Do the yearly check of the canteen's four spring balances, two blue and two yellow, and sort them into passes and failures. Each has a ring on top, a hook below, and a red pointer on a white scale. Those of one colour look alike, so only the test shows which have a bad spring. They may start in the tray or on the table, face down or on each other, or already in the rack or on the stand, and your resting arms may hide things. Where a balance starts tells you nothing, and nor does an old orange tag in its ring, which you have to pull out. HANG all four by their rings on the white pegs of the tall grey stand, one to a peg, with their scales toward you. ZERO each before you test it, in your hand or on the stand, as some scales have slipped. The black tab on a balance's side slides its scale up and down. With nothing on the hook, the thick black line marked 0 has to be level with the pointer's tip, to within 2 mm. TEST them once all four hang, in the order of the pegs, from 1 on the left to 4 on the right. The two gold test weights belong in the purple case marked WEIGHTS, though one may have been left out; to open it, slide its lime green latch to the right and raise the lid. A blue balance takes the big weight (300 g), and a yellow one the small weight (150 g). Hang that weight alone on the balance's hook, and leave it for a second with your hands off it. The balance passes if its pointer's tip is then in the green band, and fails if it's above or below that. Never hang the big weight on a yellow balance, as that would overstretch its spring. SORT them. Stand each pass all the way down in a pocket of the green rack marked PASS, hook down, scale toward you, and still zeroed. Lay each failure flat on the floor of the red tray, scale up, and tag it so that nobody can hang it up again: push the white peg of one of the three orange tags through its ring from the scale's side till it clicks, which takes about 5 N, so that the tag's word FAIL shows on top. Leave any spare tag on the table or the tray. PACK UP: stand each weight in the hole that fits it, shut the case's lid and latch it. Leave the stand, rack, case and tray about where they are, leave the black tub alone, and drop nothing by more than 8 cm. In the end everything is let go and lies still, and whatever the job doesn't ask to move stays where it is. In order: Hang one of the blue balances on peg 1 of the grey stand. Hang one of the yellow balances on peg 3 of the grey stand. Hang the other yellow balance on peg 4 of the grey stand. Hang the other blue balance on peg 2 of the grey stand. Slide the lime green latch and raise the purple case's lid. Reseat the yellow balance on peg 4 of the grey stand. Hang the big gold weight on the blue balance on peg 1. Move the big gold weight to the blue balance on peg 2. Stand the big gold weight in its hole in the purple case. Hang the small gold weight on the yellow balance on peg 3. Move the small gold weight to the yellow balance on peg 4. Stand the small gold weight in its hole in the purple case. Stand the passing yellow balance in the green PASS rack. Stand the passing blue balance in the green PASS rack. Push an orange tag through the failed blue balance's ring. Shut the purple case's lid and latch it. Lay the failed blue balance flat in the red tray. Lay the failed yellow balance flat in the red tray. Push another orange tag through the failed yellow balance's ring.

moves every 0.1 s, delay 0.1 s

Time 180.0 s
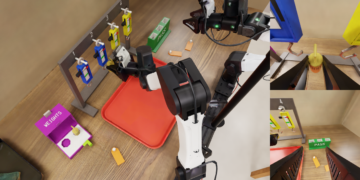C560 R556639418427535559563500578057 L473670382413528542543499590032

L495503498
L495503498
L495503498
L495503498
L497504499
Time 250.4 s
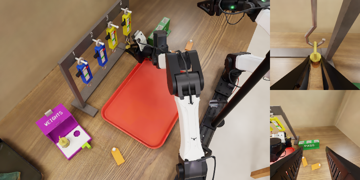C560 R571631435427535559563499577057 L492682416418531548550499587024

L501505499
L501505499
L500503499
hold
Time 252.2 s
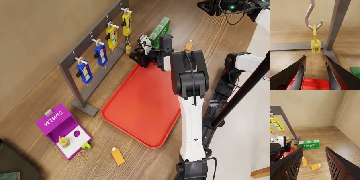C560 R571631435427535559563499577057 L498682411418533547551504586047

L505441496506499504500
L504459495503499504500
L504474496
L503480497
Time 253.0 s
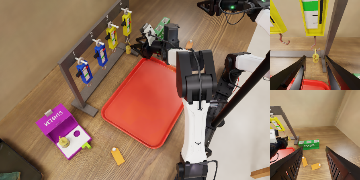C560 R571631435427535559563499577057 L500667410416528547549501587047

L502482499
L502488500
L501496500
L500501500
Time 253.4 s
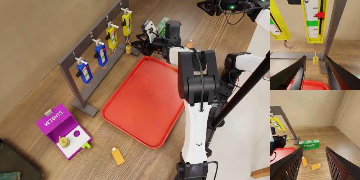C560 R571631435427535559563499577057 L500662410416526548549500587047

hold
hold
L493515499497499497500
L487529499495499495500
L483535500496498493500
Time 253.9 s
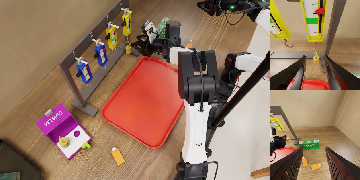C560 R571631435427535559563499577057 L500664409416528547549503587047

L482545505496498490500
L481554509496498488500
L486547511499499489500
L484537514502500491500
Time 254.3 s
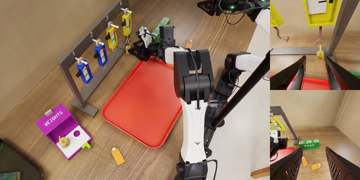C560 R571631435427535559563499577057 L496674408417537542547507588047

L480530517503500493500
L479525516503500494500
L481524512501500496500
L495513511502502497500
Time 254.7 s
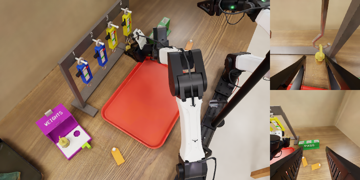C560 R571631435427535559563499577057 L492680412419540542547504588047

L506501513503503498500
L507500512503503498500
L503500510503502498500
L502501510502502498500
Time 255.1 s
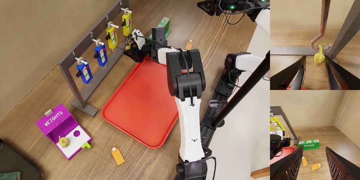C560 R571631435427535559563499577057 L491680412419541542548503588047

L501500509503501498500
L501500509503501498500
L501501509503501499500
L501503507
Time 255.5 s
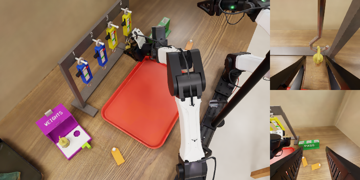C560 R571631435427535559563499577057 L491679413420541543548502588047

L501507503
L501509502500500499495
L501509501499500499495
L500506501499500499494
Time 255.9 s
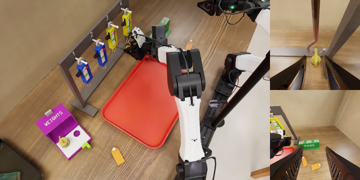C560 R571631435427535559563499577057 L492680415420541544549500587043

L500502500500500500494
L500500499500500500494
L500500499500500500494
L500500499500500500494
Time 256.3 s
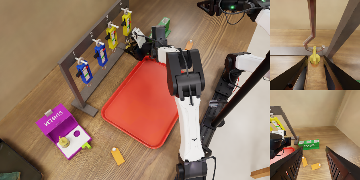C560 R571631435427535559563499577057 L492680415420541544549500587036

L500500499500500500494
L500500499500500500494
L500500499500500500494
L500500499500500500494
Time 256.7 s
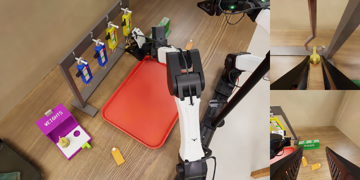C560 R571631435427535559563499577057 L492680415420541544549500587027

L500500499500500500494
L500500499499500500494
L500501499499500500495
L500500499499500500495
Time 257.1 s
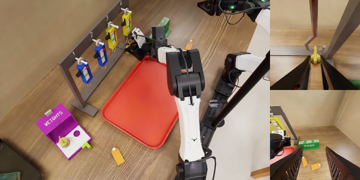C560 R571631435427535559563499577057 L492680415420541544549500587024

L500480500501500500507
L500460500503500501500
L509452507504501501500
L517444514506503501500
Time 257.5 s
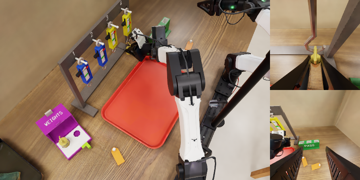C560 R571631435427535559563499577057 L492680414421543543549503587024

L512452514507502501500
L503461509508500501500
L493468504507498501500
L490472502506498501500
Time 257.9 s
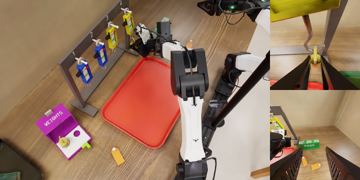C560 R571631435427535559563499577057 L497677416423544545552504585024

L489474502506497501500
L487476501505497501500
L486478500505497501500
L487478501505497501500
L489478502505497501500
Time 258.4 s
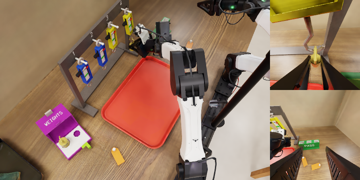C560 R571631435427535559563499577057 L496677416422544545551504586024

L491478502505498501500
L491478502505498502500
L491478502504498502500
L491478502504498502500
L492478502504498501500
L494481502504498501500
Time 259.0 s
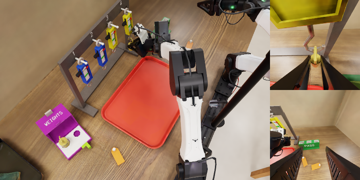C560 R571631435427535559563499577057 L495676416422543545551502586024

L497485501503499501500
L499487500
L499489500
L499491500
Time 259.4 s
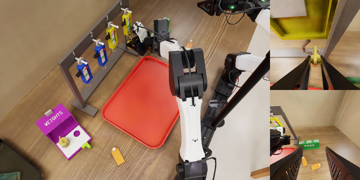C560 R571631435427535559563499577057 L494673417421542545550501587024

L499496499
hold
hold
hold
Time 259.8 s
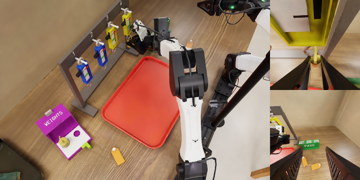C560 R571631435427535560563499577057 L493671417421542545550500587024

L502501506
L504501512
L505502516
L507512517
L506517512
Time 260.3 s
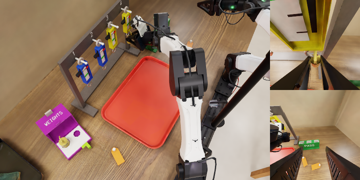C560 R571631435427535560563499577057 L493667420421541546550499587024

L505517507
L511517502
L515518501
L518518500
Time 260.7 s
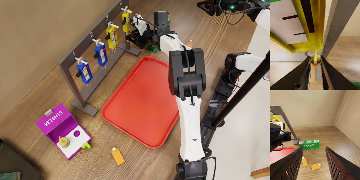C560 R571631435427535560563499577057 L493667421421541546550498587024

L517518499
L515519497497499500500
L513519495496499500500
L514519494496499500500
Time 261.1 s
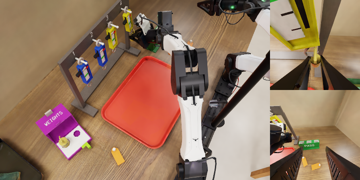C560 R571631435427535560563499577057 L497666422421540546550498587024

L515519494496499500500
L514519494496500500500
L511518494496500499500
L507518495496500499500
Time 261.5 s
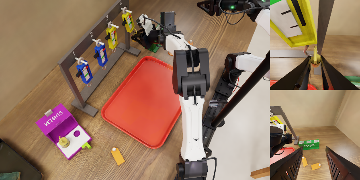C560 R571631435427535560563499577057 L500667421421540546549498587024

L506515495497500500500
L506515496497500500500
L506515496497500500500
L506512498
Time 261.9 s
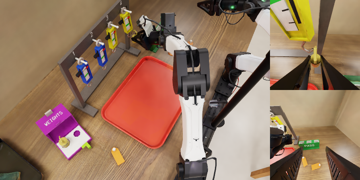C560 R571631435427535560563499577057 L500668421420540545549499587024

L506511498
L504508499
L501506500
L499504500
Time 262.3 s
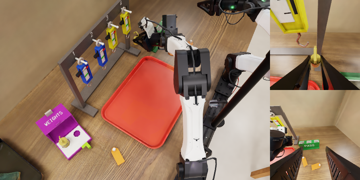C560 R571631435427535560563499577057 L501670420420541545549500587024

L499504500
L499504500
L499504500
L499504500
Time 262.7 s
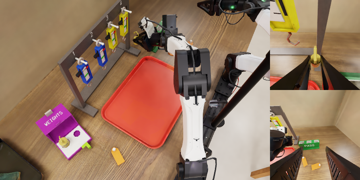C560 R571631435427535560563499577057 L501670420420541545549500587024

L499504500
L499504500
L499504500
L500504500
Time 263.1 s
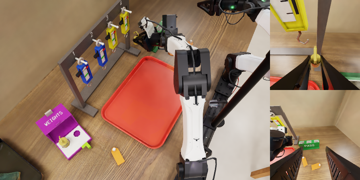C560 R571631435427535560563499577057 L501670420420541545549500587024

L500504500
L500504500
L500503500
L500503500
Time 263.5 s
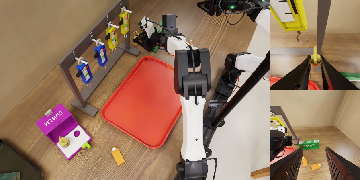C560 R571631435427535560563499577057 L501670420420541545549500587024

L500503500
L500503500
hold
hold
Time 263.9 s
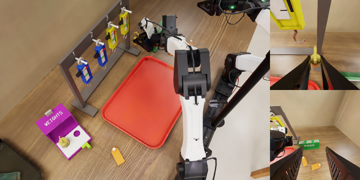C560 R571631435427535560563499577057 L501671420420541545549500587024

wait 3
R488501494500498500500 L511502493499501499500
R476501488 L521504485498501499500
R466502484500497501500 L512502474497503499500
R466507485 L499486469500504500500
